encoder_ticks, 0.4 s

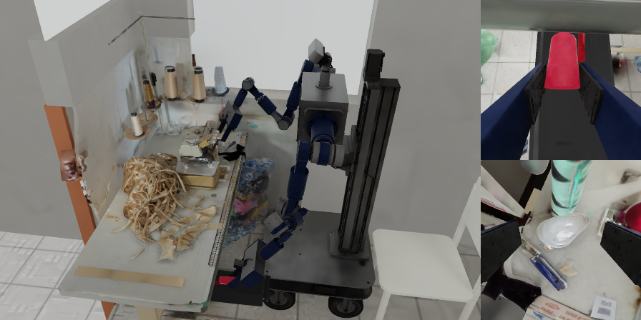R joints -75 88 103 -118 15 110 -28, 484 -292 66, 41 18 -89, 39 -92 -1, 85. L joints -94 -98 24 -124 -27 102 57, 287 597 -14, 59 1 -81, 1 -100 0, 32. Camera 113 1616 1232, 12 -82 -56, -99 -14 0
1195,3055,3224,705,2217,3304,1727,85,977,938,2320,632,1742,3207,2694,32

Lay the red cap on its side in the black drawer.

1190,3051,3223,721,2224,3286,1716,86,984,925,2328,668,1748,3159,2714,0
